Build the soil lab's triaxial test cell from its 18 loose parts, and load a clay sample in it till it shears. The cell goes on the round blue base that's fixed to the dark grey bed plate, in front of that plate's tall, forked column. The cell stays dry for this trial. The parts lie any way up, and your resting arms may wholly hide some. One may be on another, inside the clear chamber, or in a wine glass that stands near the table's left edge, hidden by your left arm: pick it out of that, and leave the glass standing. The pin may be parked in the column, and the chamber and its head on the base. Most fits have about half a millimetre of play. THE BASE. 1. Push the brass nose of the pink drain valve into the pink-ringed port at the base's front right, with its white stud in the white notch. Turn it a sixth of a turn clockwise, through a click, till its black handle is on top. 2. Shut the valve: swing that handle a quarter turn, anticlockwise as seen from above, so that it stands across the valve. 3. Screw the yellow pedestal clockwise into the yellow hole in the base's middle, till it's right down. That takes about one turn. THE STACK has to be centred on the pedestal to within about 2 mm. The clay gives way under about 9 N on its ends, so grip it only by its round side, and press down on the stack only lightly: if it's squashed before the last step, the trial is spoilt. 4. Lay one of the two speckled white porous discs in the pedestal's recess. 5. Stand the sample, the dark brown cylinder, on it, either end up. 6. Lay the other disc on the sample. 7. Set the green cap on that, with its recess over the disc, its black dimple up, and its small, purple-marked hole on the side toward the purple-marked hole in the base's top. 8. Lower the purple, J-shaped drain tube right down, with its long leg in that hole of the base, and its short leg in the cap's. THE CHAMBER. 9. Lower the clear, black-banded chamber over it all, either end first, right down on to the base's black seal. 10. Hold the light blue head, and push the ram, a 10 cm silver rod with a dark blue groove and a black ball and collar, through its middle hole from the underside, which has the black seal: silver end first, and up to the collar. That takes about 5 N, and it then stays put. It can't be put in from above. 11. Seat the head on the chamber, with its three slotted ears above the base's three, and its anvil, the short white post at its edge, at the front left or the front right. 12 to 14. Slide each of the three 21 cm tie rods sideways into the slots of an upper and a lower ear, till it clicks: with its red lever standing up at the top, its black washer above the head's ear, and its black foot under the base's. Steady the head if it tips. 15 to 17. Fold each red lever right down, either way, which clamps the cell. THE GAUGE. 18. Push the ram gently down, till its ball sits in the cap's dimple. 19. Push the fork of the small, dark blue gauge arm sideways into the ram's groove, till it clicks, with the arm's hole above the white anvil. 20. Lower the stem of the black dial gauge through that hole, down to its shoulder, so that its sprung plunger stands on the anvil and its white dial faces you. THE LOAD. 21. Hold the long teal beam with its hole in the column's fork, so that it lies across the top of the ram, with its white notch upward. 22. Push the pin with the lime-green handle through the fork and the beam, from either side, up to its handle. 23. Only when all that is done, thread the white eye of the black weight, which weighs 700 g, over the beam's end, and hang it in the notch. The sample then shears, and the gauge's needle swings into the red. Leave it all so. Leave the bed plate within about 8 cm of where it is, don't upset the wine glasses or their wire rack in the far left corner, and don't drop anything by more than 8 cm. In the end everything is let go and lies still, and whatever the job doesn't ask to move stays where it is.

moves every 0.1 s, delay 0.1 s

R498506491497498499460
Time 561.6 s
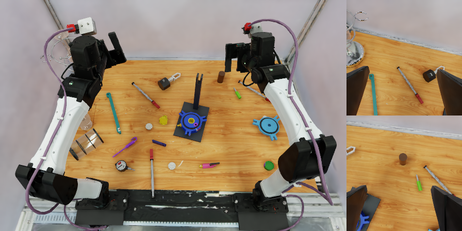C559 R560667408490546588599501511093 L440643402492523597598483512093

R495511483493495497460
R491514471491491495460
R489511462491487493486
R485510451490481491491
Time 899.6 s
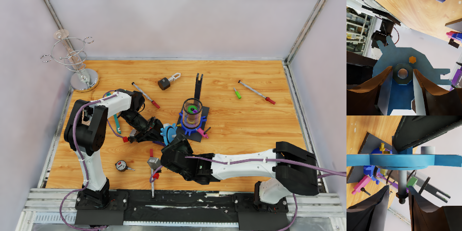C559 R503707346464554576465417542028 L490716349569558456528534590026

R497497500498491504500
R497496500497491505500
R497496500497490505500
R497496499497490505500
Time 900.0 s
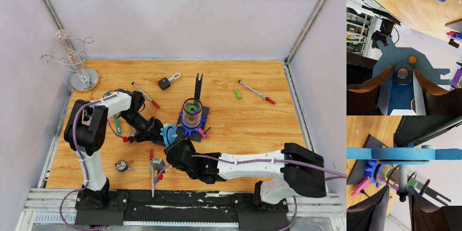C559 R504706346458555572464417542028 L490716349569558456528534590026

R497496499497489505500
R496496498497489505500
R497497498497489505500
R497496499497489505500
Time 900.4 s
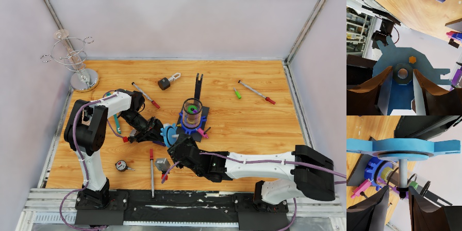C559 R505706346451556567464417543028 L490716349569558456528534590026

R498496499497489506500
R500496501498492505500
R502496502499494505500
R499496502500496503500
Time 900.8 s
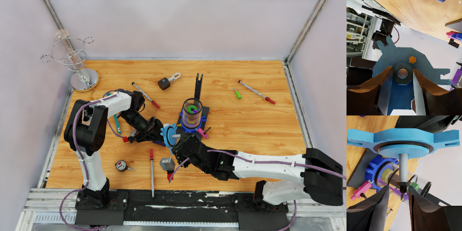C559 R507705346445556563465417543028 L490716349569558456528534590026

R497497502500497503500
R495497501501497502500
R495497501501497502500
R495497501501497502500
R495497501501497502500
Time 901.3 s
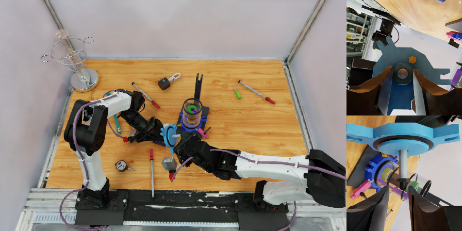C559 R508705346445556562465417543028 L490716349569558456528534590026

R496497501
R497498501
R498498501
hold
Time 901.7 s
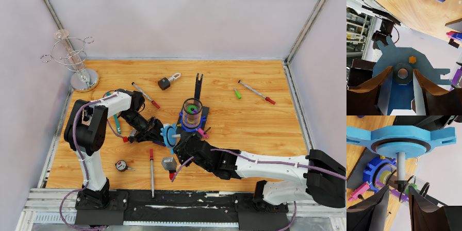C559 R507704346443554561465416542028 L490716349569558456528534590026

hold
hold
hold
hold
R501500500500501500472
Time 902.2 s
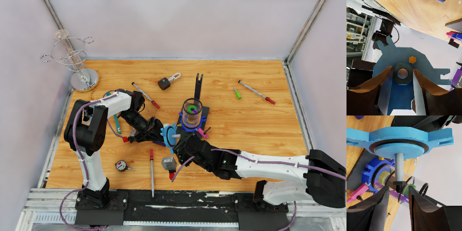C559 R506704346442554561465416542028 L490716349569558456528534590026

R501501500500501500472
R501501500500501500483
R500501500499500500492
R500501499499500500492
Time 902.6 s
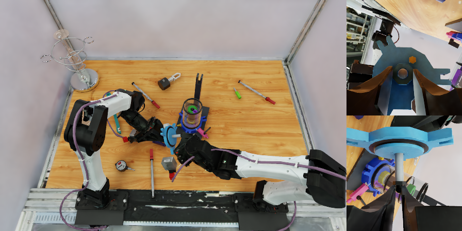C559 R506704346442554561466416542009 L490716349569558456528534590026

R500501499499500500492
R494501500500500501492
R489501500501500502492
R485503501
R481505501
R481505503
R481504502
R481504502 L500498499
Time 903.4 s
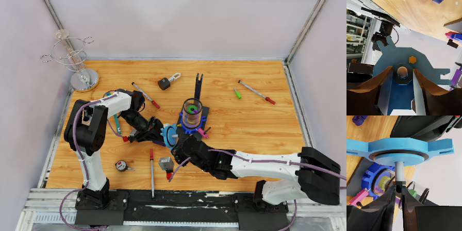C559 R503706347442553562466415541009 L490716349568559457528533590026

R480504502 L501498499
R480504502 L501498499
R480504502500500500492 L501497498
R481504502 L501498499
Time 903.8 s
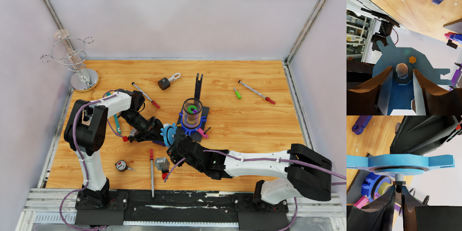C559 R499708348441553561466415541009 L490716349568559457528533590026

R481505502 L500498499
R483505502499500499492 L500498499
R484506500 L501498498
R486505499 L503497497
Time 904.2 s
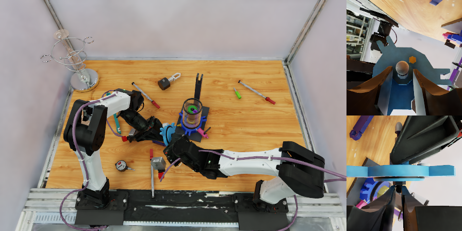C559 R497709349443553563466415541009 L489717350568560458526533591026

R487504498 L504497496
R488504498 L505497495
R488504498 L505496495
R488504498 L505496495
R488504498 L505496495
R488504498 L505496495
R488504498 L505496495
R488504498 L505496495499502498490
R488504498 L505496495499502498490
R491502498499498500522 L505496495499502498490
R494502499499499500522 L505496495499502498490
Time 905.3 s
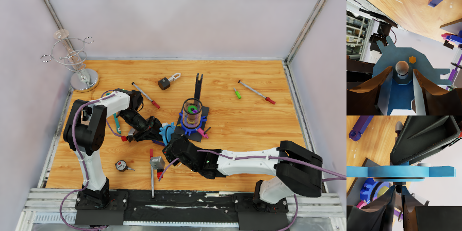C559 R497710349443553563466415541010 L488717350568560458526533591026

R497501500499499500520 L505496496499502498490
R500498501500500500500 L502499500
R501497500 L501501503
R503497500501500500500 L501501503
